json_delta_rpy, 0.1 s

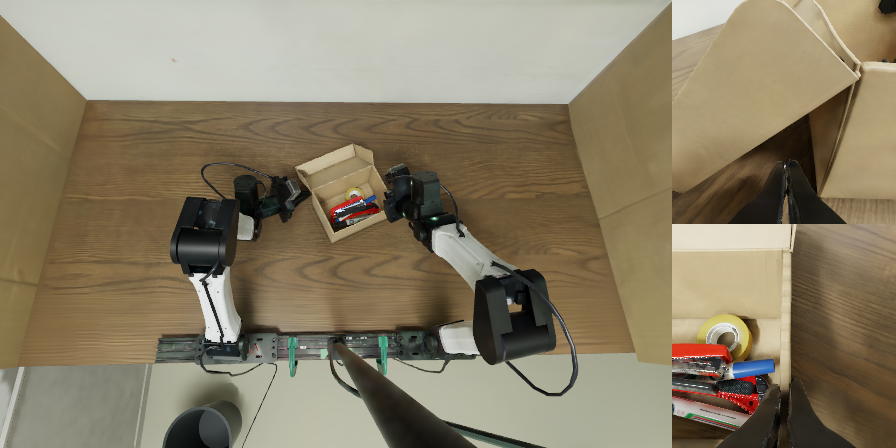R 394 -144 96, 63 32 -71, 44 -90 -1, 6. L 416 86 38, 41 -87 -28, -90 -43 0, 0. Camera 38 33 903, 32 -4 -95, -1 -100 3

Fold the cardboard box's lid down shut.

{"right": {"position": {"x": 0.1, "y": 0.5, "z": 0.0}, "rotation": {"roll": -0.2, "pitch": -0.1, "yaw": -0.2}, "grip": 0.00}, "left": {"position": {"x": 10.6, "y": 3.2, "z": 3.9}}}
